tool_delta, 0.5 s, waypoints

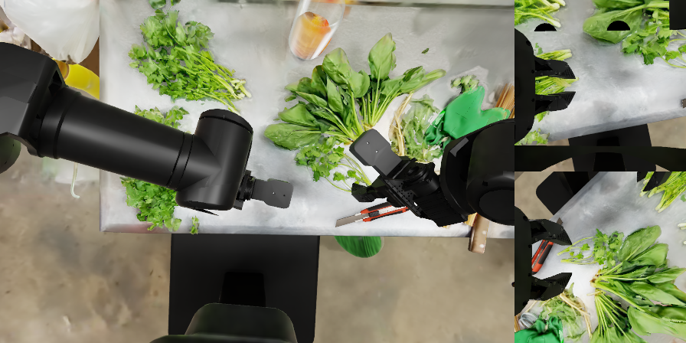R 273 669 -42, 0 100 0, 69 0 72, 66. L -35 718 -56, 0 100 0, -25 0 -97, 31. Camera 749, 2 100 -4, 100 -2 0

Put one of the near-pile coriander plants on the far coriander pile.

R500500500500500500499 L499501502500500500471
